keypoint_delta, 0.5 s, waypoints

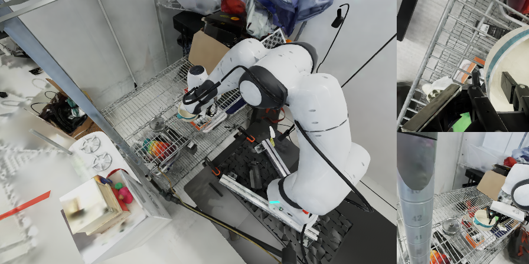R -6 926 605, 0 100 0, -95 0 30, 33. Camera 961, 0 89 46, 100 0 0

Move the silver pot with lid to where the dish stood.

R484433494502501511501500507
